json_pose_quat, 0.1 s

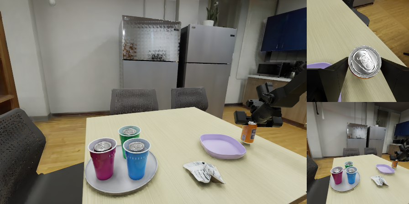R 447 -292 107, 59 -40 -70, -55 -83 1, 54. Camera 19 425 393, 88 -39 -26, -40 -92 3
{"arm": {"position": [0.447, -0.292, 0.107], "rotation": [0.115, 0.885, -0.264, 0.367], "gripper": 0.054}}

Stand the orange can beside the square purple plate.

{"arm": {"position": [0.447, -0.292, 0.103], "rotation": [0.116, 0.884, -0.266, 0.367], "gripper": 0.048}}
